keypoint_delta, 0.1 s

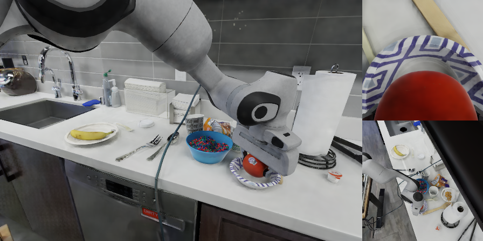R 238 346 475, -5 100 4, 50 6 -86, 67. Camera 400, 1 38 92, 100 -1 0

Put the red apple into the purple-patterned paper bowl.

R500510502511501495499499505
